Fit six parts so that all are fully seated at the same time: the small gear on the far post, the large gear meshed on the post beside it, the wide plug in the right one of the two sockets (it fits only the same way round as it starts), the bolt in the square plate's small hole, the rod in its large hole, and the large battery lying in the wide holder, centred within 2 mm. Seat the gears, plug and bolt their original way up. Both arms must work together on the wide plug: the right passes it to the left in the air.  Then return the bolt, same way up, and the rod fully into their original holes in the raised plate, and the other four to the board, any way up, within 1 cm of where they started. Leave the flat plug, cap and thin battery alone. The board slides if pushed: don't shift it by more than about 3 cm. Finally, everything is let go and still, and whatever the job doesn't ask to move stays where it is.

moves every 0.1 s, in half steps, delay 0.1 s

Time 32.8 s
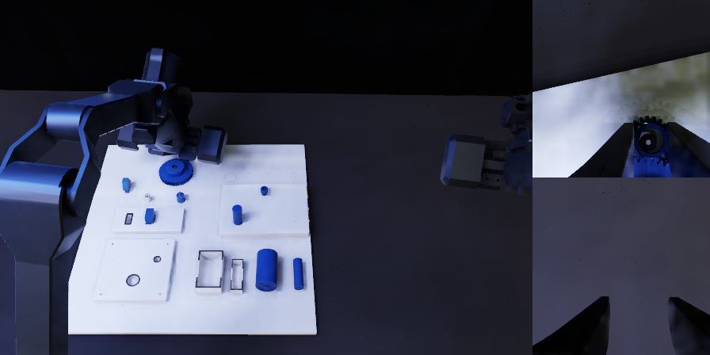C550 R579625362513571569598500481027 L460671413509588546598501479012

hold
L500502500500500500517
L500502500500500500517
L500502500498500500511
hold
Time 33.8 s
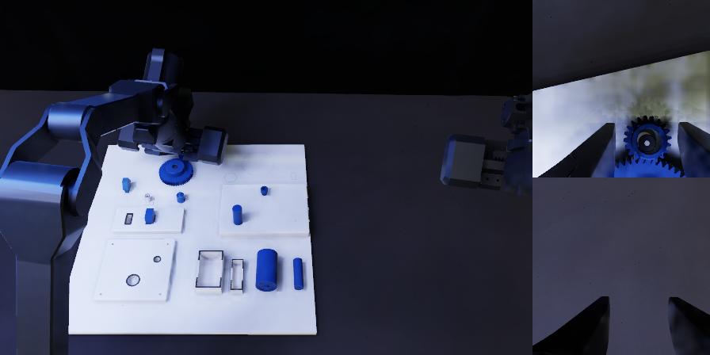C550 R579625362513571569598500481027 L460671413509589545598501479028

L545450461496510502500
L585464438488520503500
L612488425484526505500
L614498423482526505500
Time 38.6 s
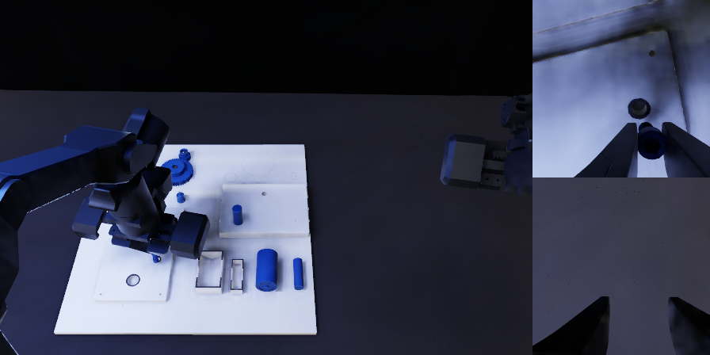C550 R579625362513571569598500481027 L456666355503599511597499478009

L499510510
L500508506
L502506504
L502506504
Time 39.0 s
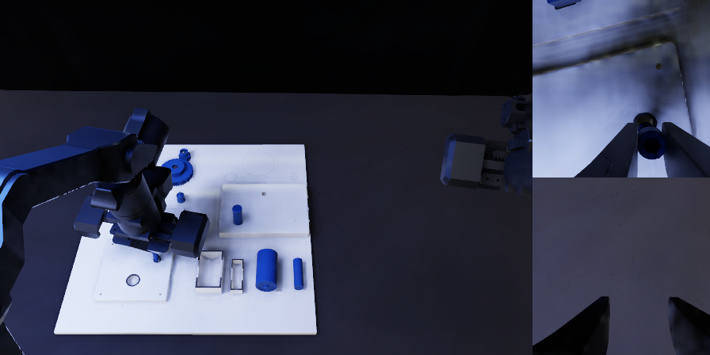C550 R579625362513571569598500481027 L455668356503599512597499478009

L500504504
L500502504
L500502502506498498500
L500502502510498497500
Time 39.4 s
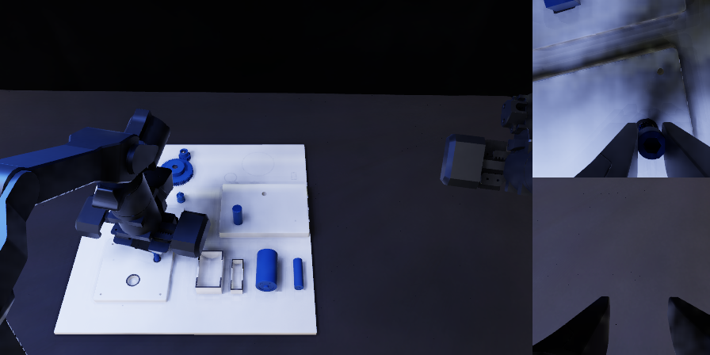C550 R579625362513571569598500481027 L455669357503599512597499478009

L500502500512500497500
L500500498512500497500
L500502498512500497500
L500504500512500497500
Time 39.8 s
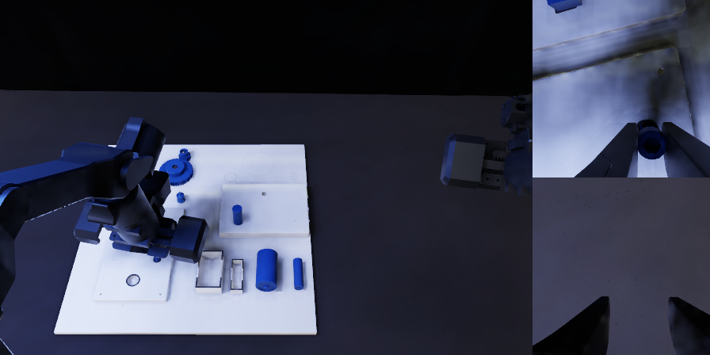C550 R579625362513571569598500481027 L455669356505598520598499478009

L498510498512500497500
L500510498512500499500
L500506500506500498500
hold
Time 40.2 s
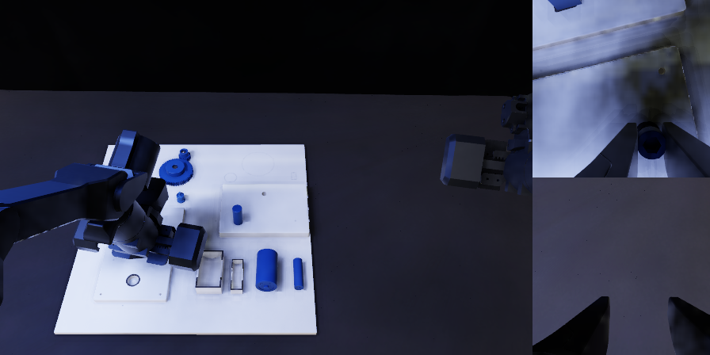C550 R579625362513571569598500481027 L455670356507596527597499478009

hold
hold
hold
L500502500500500500522
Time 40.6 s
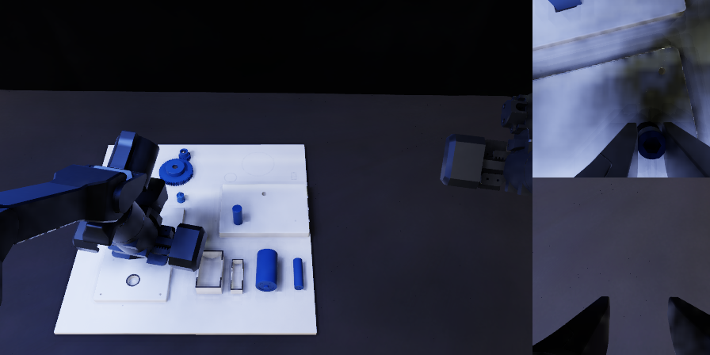C550 R579625362513571569598500481027 L455670356508596528598499478009

L500500500500500500522
L500500500500500500514
hold
hold
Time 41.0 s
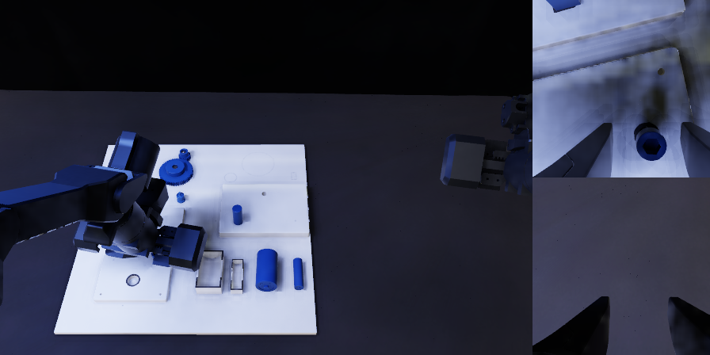C550 R579625362513571569598500481027 L455671356507596528597499478030

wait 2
L500476496
L500454494
L533434515500506500500
L566428531500514500500
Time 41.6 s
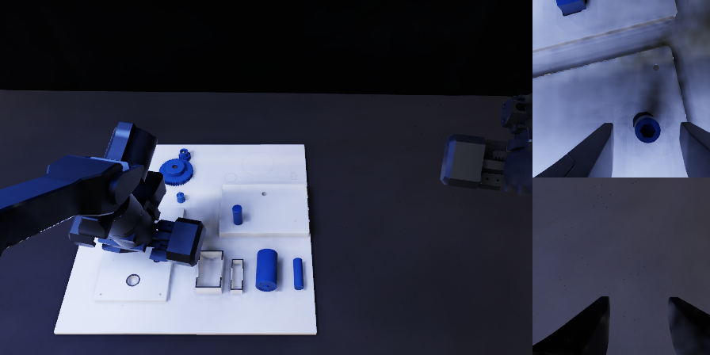C550 R579625362513571569598500481027 L456665356507596527597499477030

L599452548502524500500
L612482555502530500500
L612504557500528500500
L606508556500526500500
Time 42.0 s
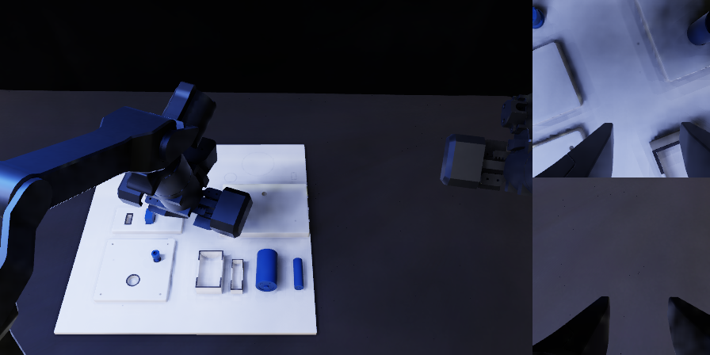C550 R579625362513571569598500481027 L478658367512596526591500459030

L565528541500514500500
L530546526
L509546515
L507534509
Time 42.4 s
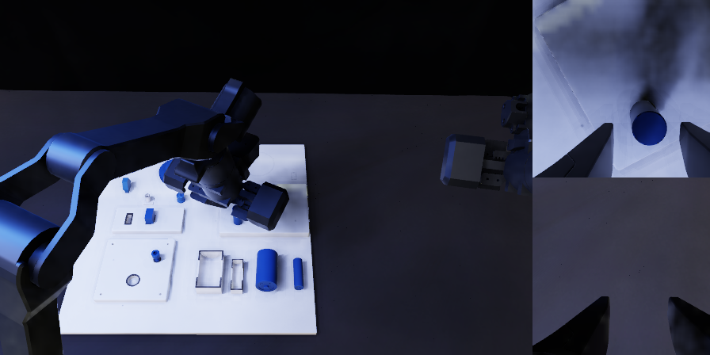C550 R579625362513571569598500481027 L487664373514596525588500453030

L504516502
L502504500
hold
hold
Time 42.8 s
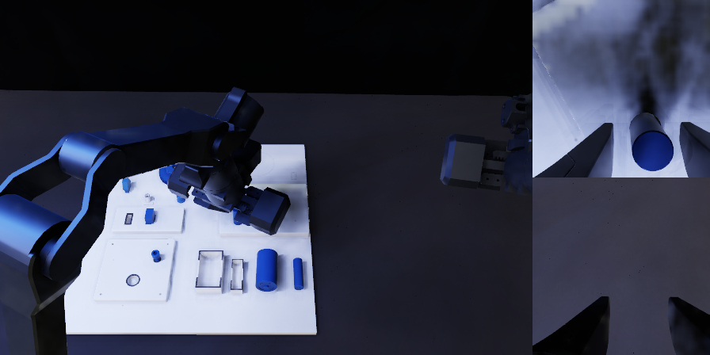C550 R579625362513571569598500481027 L487667373514596525588500453030

L500500500500500500478
L500500500500500500478
L500500500500500500491
L500500500500500500495
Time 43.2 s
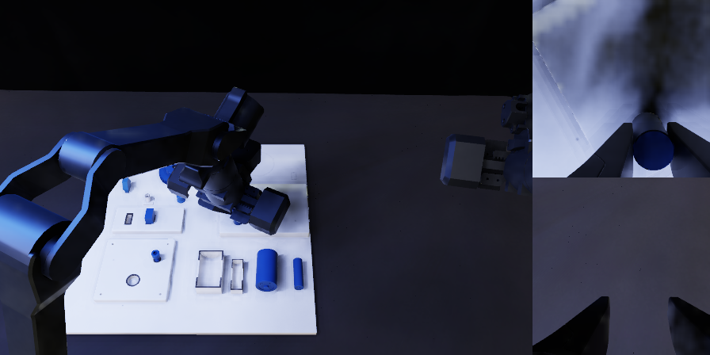C550 R579625362513571569598500481027 L487667374513596525589500453013

L500500500500500500495
L500500500500500500495
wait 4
L500478500
L500458500
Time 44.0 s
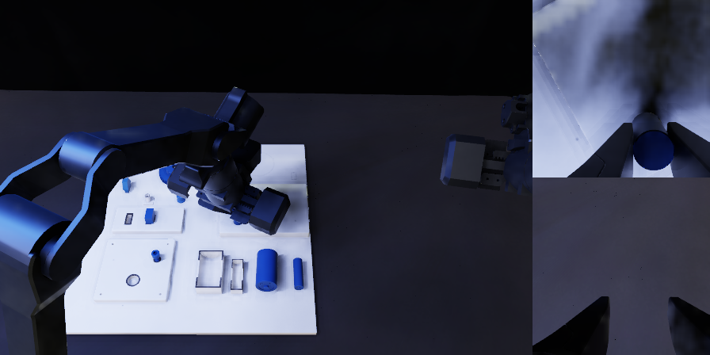C550 R579625362513571569598500481027 L487667374513596525589500453013

L473454480498494500490
L449464460496488502490
L419484437492480501490
L403500426492476503490
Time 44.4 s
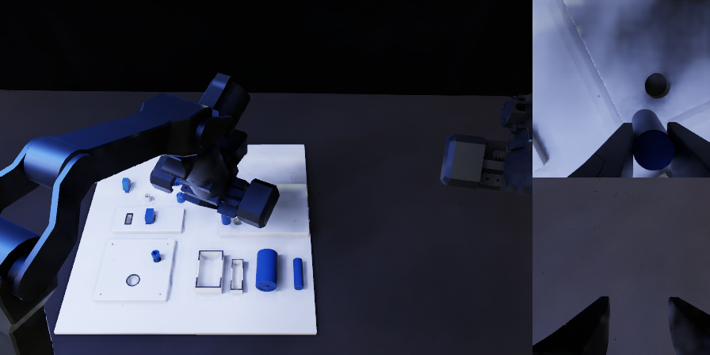C550 R579625362513571569598500481027 L479658367511597524592499460013

L396510422492474503490
L398506422492474503490
L404512424490474503490
L407516429490476501490
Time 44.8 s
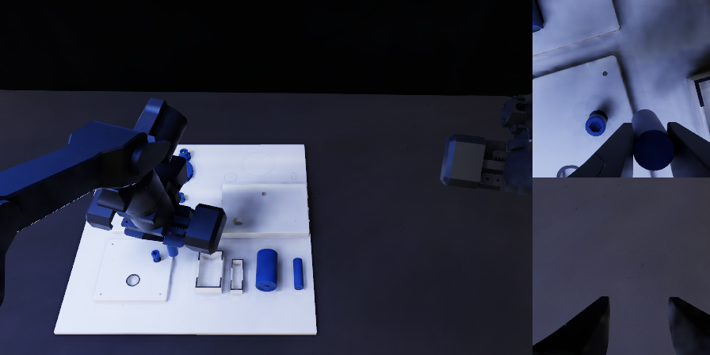C550 R579625362513571569598500481027 L460659353506598520597499475013

L432520449494484502490
L454522466498490502490
L481514484
L492504495
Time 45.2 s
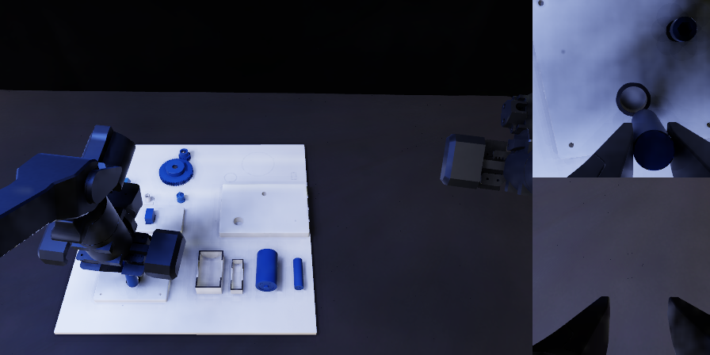C550 R579625362513571569598500481027 L448663344502599517599500486013

hold
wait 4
L502504506
L501508514498500500490
L499506512
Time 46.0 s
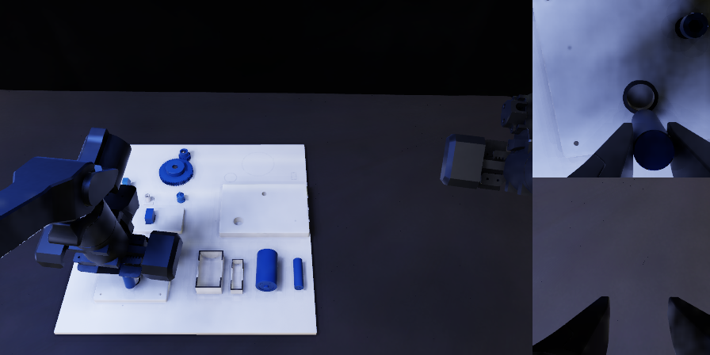C550 R579625362513571569598500481027 L447663344502599517599500486013

L499506510
L499508510498500502490
L499508508
L500506506
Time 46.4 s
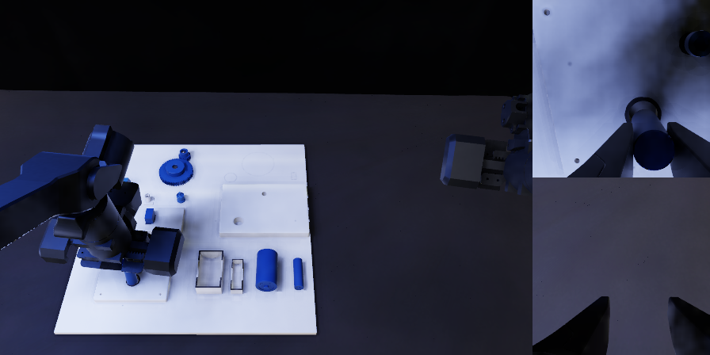C550 R579625362513571569598500481027 L447665346502599515599500486013

L500504502
L500504502
L500504502504500500490
L500504500508500499490
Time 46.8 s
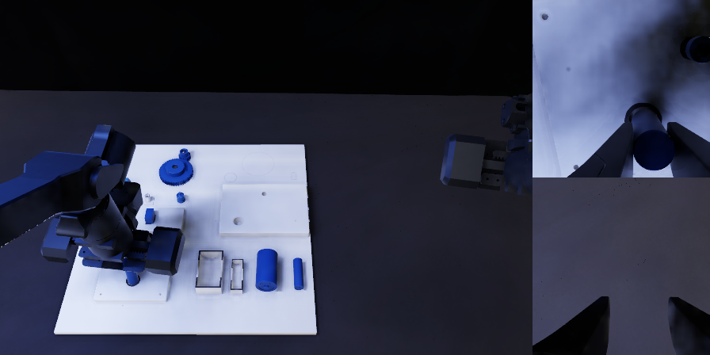C550 R579625362513571569598500481027 L447665347502599516599500486013

L498504498510500499490
L500504498512500499490
L500508496512500499490
L500512496512500499490
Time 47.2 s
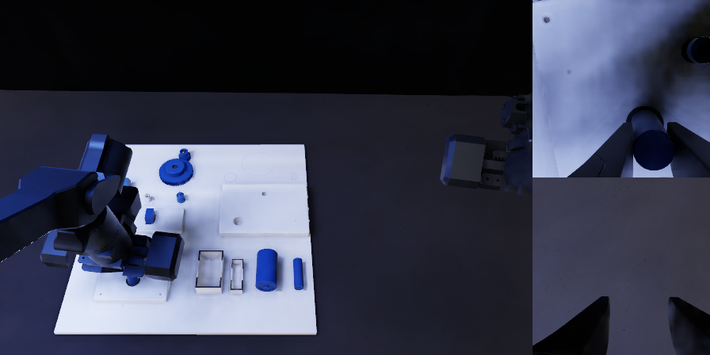C550 R579625362513571569598500481027 L447666347503597523599500486013

L498510496506500498490
hold
hold
hold
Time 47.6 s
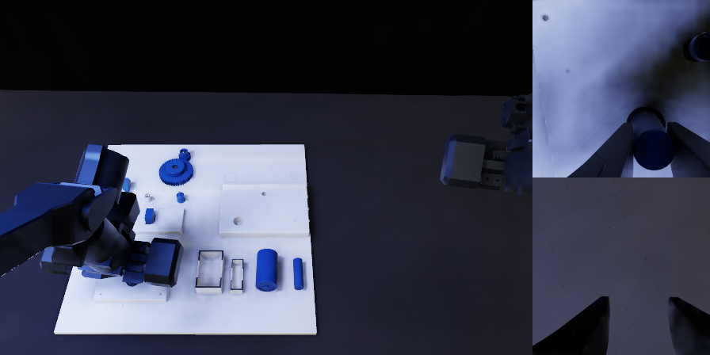C550 R579625362513571569598500481027 L447667347504596527599500486013

hold
L500500500500500500536
L500500500500500500536
L500500500500500500530
L500500500500500500508
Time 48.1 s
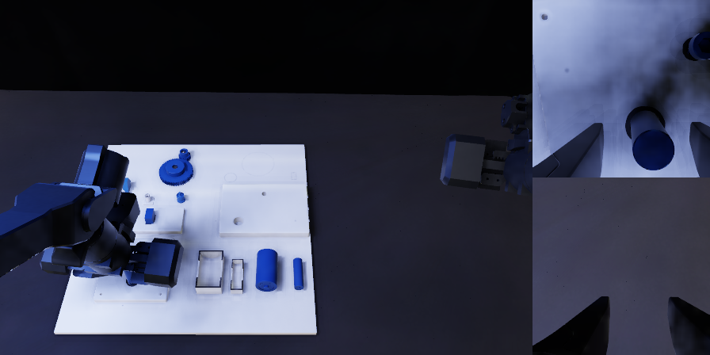C550 R579625362513571569598500481027 L447667346504596527599500486045

hold
hold
hold
hold
